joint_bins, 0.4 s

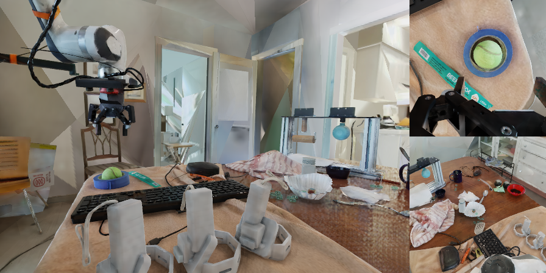R joints 24 5 16 -131 -2 135 -5, 397 333 172, -1 -1 -100, -72 70 0, 87. Camera 173 -392 228, 66 75 -7, 75 -66 3

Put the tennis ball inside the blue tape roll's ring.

done
